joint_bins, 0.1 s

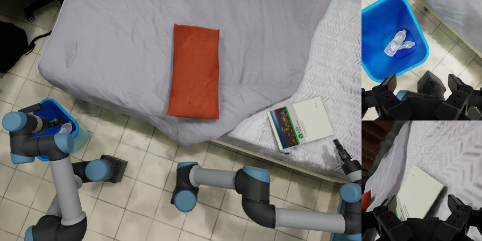R joints -256 -46 37 -49 -29 -69, 515 -845 546, 79 46 -41, -1 -65 -76, 85. L joints -154 -126 105 -72 -91 -13, 149 470 577, 6 2 -100, 63 -77 3, 85. Camera 194 -158 1804, 14 5 -99, 32 -95 0

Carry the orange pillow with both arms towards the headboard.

128 120 137 128 128 128 255 128 128 128 128 128 128 255
